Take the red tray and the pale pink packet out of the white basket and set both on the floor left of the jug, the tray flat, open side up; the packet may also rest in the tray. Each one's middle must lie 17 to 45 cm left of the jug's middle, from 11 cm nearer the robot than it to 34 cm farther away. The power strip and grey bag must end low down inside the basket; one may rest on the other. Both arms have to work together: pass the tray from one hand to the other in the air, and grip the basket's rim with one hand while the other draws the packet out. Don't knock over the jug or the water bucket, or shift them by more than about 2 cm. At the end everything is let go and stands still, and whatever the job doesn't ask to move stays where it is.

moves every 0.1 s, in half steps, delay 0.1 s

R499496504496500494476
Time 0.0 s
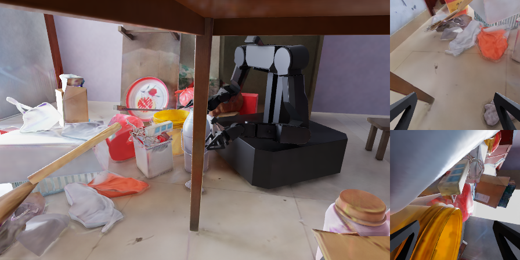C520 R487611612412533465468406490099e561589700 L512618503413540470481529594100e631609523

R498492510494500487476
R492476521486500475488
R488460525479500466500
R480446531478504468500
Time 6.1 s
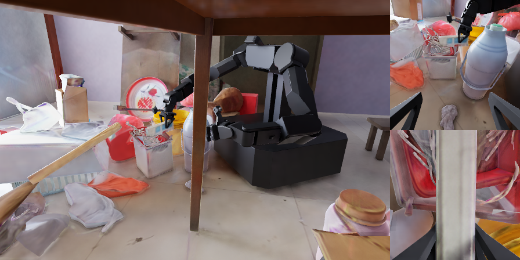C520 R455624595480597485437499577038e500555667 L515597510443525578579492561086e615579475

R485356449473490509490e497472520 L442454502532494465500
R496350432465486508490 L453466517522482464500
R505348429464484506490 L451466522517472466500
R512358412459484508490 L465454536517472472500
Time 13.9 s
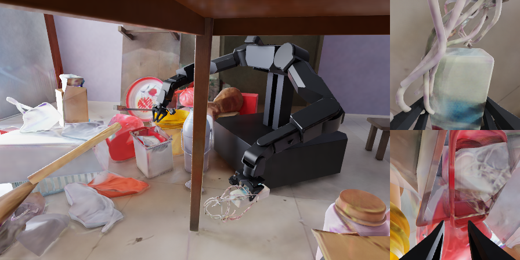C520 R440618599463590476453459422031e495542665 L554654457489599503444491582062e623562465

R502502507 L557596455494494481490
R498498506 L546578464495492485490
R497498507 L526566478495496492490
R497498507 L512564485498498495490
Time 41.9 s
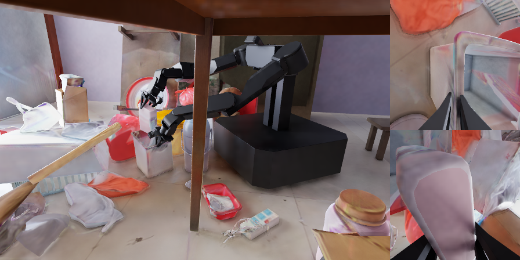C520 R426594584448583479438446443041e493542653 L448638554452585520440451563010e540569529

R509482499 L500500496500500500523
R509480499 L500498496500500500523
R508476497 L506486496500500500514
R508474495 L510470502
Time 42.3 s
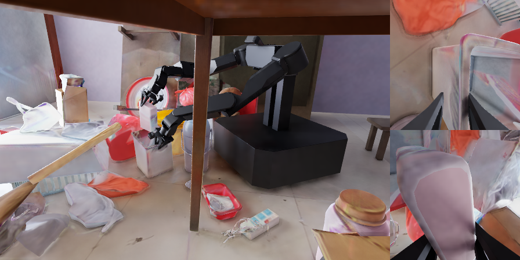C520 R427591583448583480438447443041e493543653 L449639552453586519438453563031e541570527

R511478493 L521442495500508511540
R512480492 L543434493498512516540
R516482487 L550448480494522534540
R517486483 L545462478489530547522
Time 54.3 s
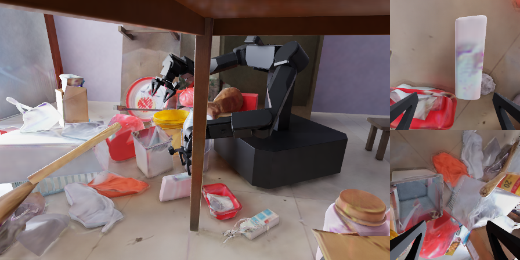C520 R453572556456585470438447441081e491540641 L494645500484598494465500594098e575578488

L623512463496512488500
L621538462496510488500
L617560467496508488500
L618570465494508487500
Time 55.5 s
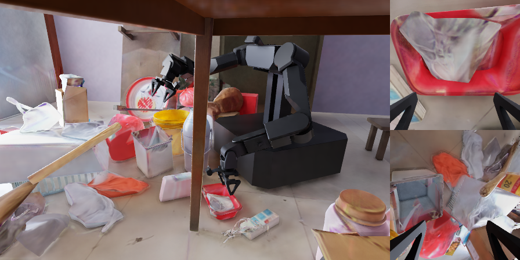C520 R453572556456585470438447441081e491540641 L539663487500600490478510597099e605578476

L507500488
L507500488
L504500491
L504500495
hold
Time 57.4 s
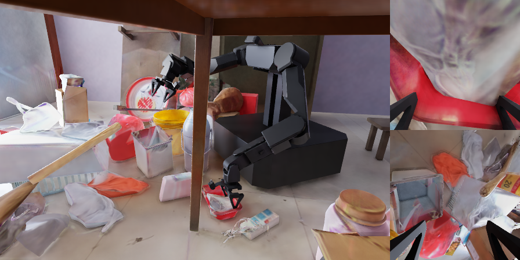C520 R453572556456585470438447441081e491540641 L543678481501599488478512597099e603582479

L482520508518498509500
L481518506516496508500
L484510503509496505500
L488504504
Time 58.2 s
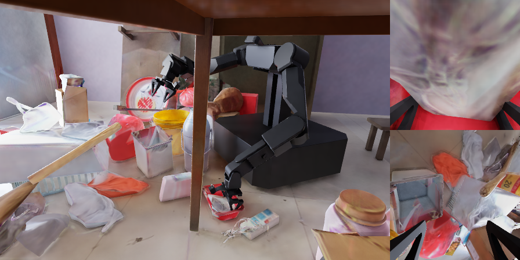C520 R453572556456585470438447441081e491540641 L542682481496600499478500598093e602583480

L488498508
L488498508
L492498505
L494500504
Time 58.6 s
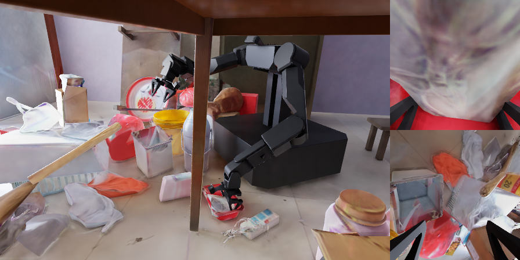C520 R453572556456585470438447441081e491540641 L541682482496600500478499597093e602583480

L497500503500500500473
L497500501500500500473
L499500502500502500478
L502500501501500498478
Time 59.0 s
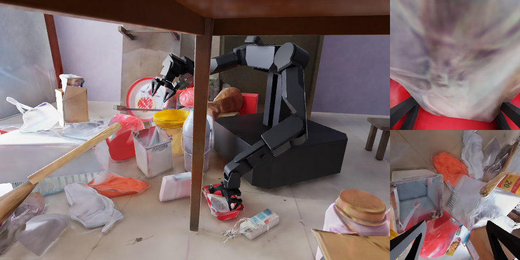C520 R453572556456585470438447441081e491540641 L541682483495600500478499597089e602583480

L500500500501500498478
L500482500
L500464500
L496452499
L499446487
L504462478
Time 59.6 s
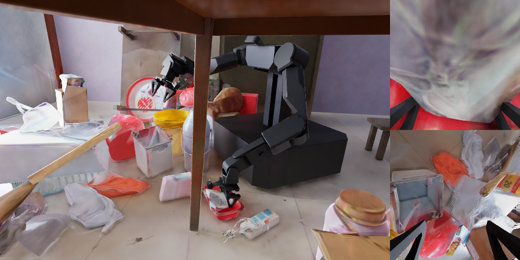C520 R453572556456585470438447441081e491540641 L540677485496600502478498598089e603582479

L502480484e518494492
L504492489e513500499
L507496492
L510498495
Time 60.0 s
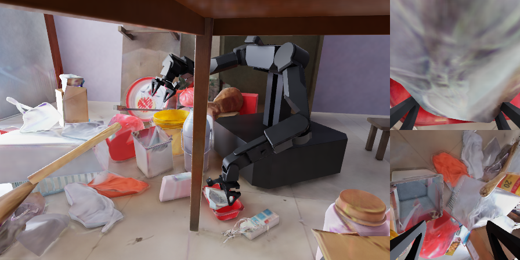C520 R453572556456585470438447441081e491540641 L539674483495600501477498597089e605581478

L508498495
L506498496
L505498493
L505498493
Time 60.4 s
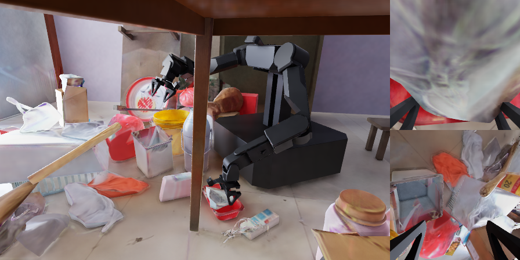C520 R453572556456585470438447441081e491540641 L539674484495600501478498597089e605581478

L504498491
L503498493
L501500496
hold
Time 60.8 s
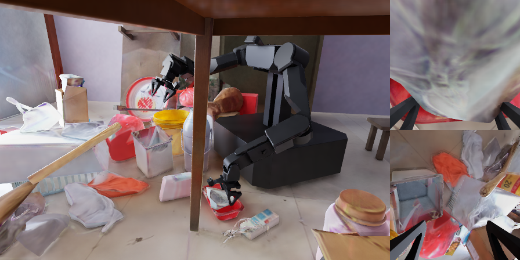C520 R453572556456585470438447441081e491540641 L540673483495600501477498597089e606581477

hold
R500498504493504495500 L500488500
R503498510488506491500 L500474500
R504500523477512483500 L492444503500504504490
R504504534467516475500 L484420509502506507490
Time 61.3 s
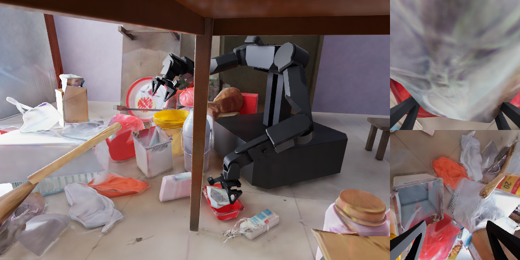C520 R454571555459585466435447447081e492541643 L540670483496600501478499597089e607579476

R503504542462518471500 L462396522503512516490
R506500541461520468500 L442384534506518524490
R509498540460520470500 L430374544509522527490
R509498538460518470500 L419366538508522529490
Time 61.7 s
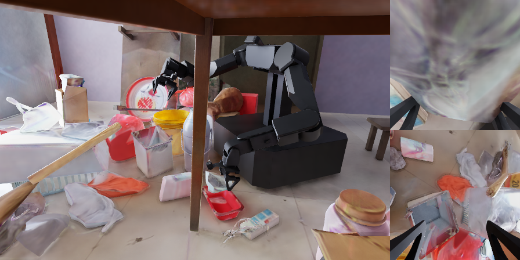C520 R456571562472580447418452471081e495550655 L536653487489599504486495599089e611574471

R511500538460518470500 L410366541508524531490e485482490
R507498539460520470500 L410376545508524531490e478490496
R509500538460518470500 L404386556509524533490
R507502537460518470500 L400390567510526531490
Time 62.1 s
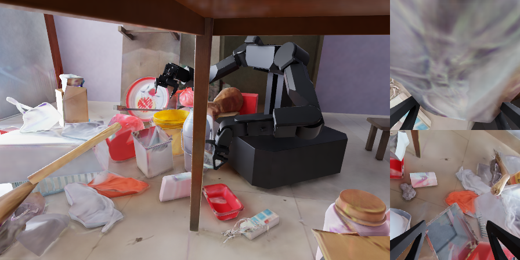C520 R458570567481566427406467495081e502560666 L522630493473596511503489599089e609569469

R508506535460520470500 L393394579511526532490
R509508533462520471500 L392400583513528535490
R515510529460518470500 L392404581511528532490
R514508526460518470500 L395410576512526530490
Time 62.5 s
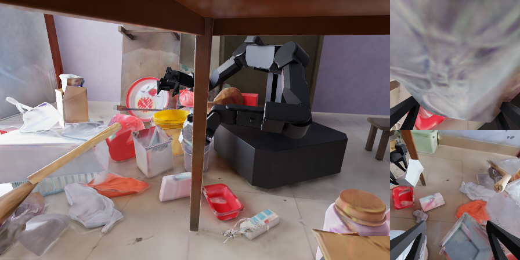C520 R460570573483545412402491515081e511571674 L504611506457587524525486596089e599569470

R512514524463518469500 L393422575512524530490
R513514518460518470500 L396438576509522527490
R516518508458518469500 L402456578509520522490e412512546
R522524500459516467500 L406466580509518522490e414510551
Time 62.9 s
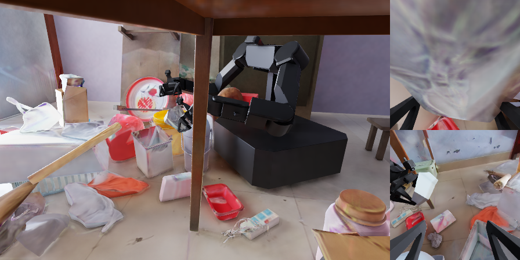C520 R462572577477522405406519527081e523582677 L485597520446575538545488589089e585569475

R521526495461516468500 L409482583510516519490
R518528496460518470500 L409486577506516517490
R519528494460518470500 L413492576505514515490
R519532494461516468500 L424500578506514513490
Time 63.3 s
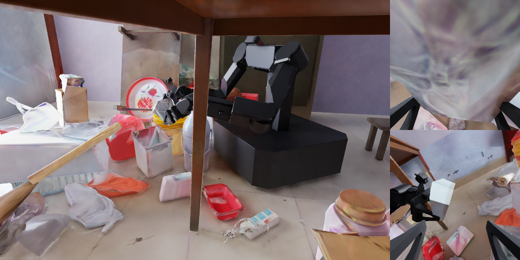C520 R465577576468500405417547528081e535594673 L469594535440564548556491582089e570570484

R515520495472512479500 L444502558503512508490
R507516498483508487500 L461500536501506503490
R501502503491504495500 L477494517
L486494514
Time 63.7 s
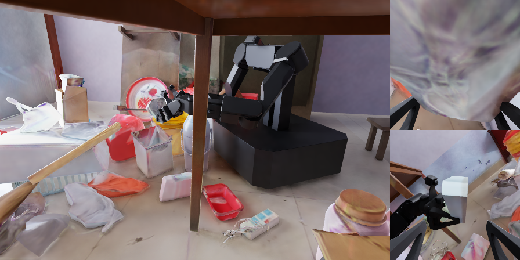C520 R468580575460488409426563524081e544601669 L460595543440560553562492578089e561569490

L491490518
L491488518
L490488520
L490488520
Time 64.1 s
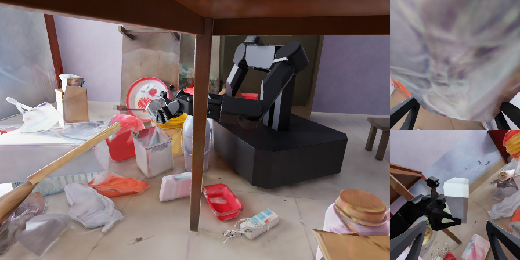C520 R467580575460488409426563524081e544601668 L460595543440560553561492579089e561569491

L492488514
L498496506
hold
hold
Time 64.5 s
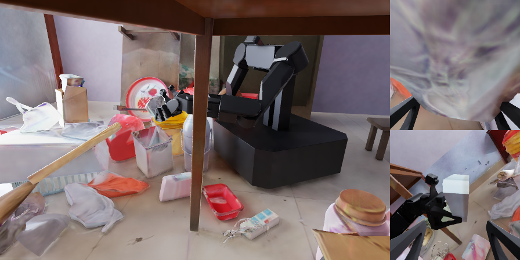C520 R467581575460488409427564524081e544601668 L459594545440560554562492578089e560568491

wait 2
R495496490
R493494480
R485488456
R472478438
R469480429
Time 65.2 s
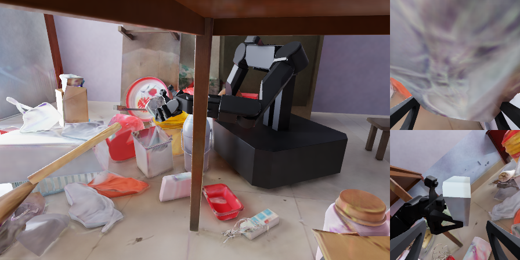C520 R466579571459487410427564524081e542601664 L459594545440560554562492578089e560568491

R470490431
R474502450
R479504464
R487506482
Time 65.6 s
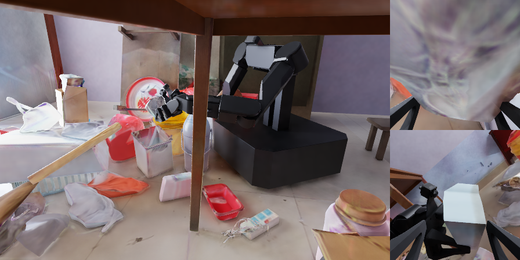C520 R461576560459486410427564523081e536600655 L459594545440560554562492578089e560568491

R493506491
R496504494502500501460
R496504494502500501460
R497502497502500501460
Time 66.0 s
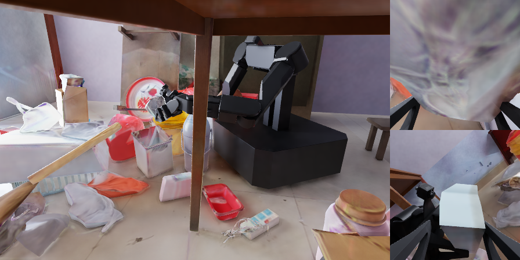C520 R460576559459487410427564524057e535600654 L459594545440560554562492578088e560568491

R499500497500500500469
R501496496500498500481
R503496497500498500485
R501496498499500502485
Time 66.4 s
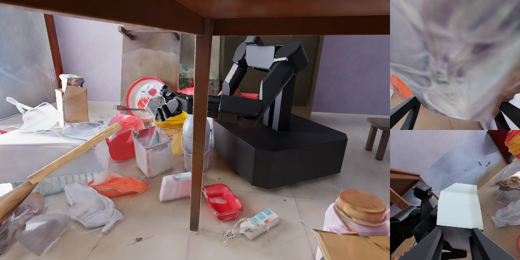C520 R459577559458488410428564524032e535600653 L459594545440560554562492578088e560568491

R503496499499500502485
R503496497 L500500500500500500514
R503496499 L500500500500500500513
L500500500500500500511
hold
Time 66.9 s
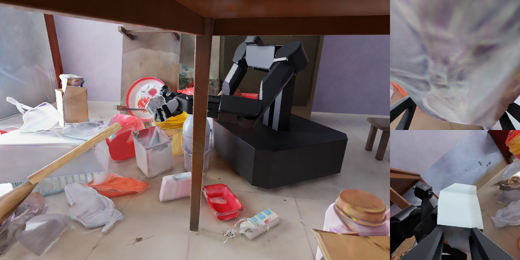C520 R460577558459487410427564524031e535600653 L459594545440560554562492578098e560568491

R497498503
R497498503
R497500503
L509496493
L519492484
L546484462
L568480438500498500500
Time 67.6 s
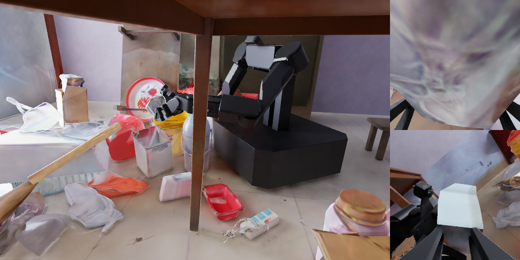C520 R460577558459487410427564523031e534600653 L460592545441560554563492577099e562568490

R493504506508500497490 L585496421497486490500
R490506509515500495490 L591510417496476482500
R479498522528498493490 L604518422498470476500
R466494532544498491490 L610522418498466471500
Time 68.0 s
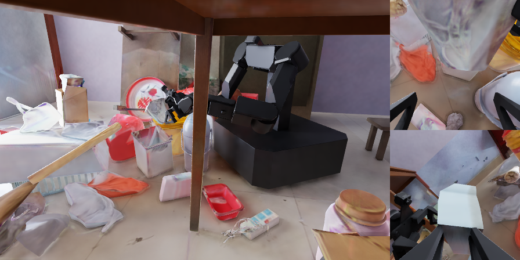C520 R459580559459497409431566529030e533598654 L475592530441567545551487585100e576570480

R460488538548500492490 L613526415496466471500
R464488533550498493490 L612528412496464471500e601512470
R469502527551496489490 L611534416496464471489e599506475
R467510526551498489490 L608540417495466473489
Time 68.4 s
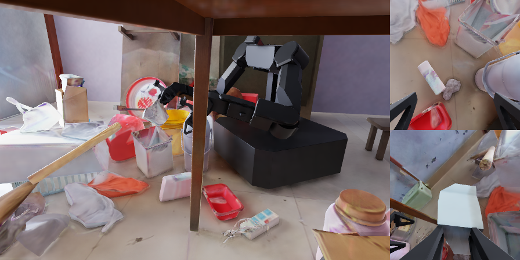C520 R451581565462534414437558551030e522590658 L496599513448580529522480595097e594572473

R468522522552498487490 L608548412493468472494
R471538519555498484490 L605550409493466472500
R471548515555500484490 L605560415496468471500
R472550511553502484490 L604562417495470473500
